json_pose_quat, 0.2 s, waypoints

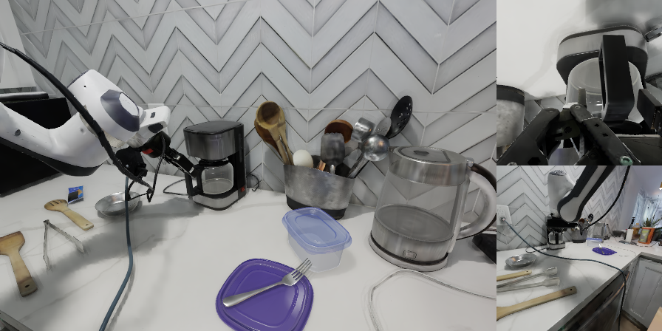R 712 88 136, 61 -16 -77, 25 97 -1, 54. Camera 245 -421 405, 78 51 -36, 53 -85 -3
{"arm": {"position": [0.712, 0.088, 0.136], "rotation": [0.333, 0.116, 0.935, -0.047], "gripper": 0.054}}

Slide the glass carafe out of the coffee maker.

{"arm": {"position": [0.729, 0.090, 0.127], "rotation": [0.339, 0.114, 0.933, -0.038]}}
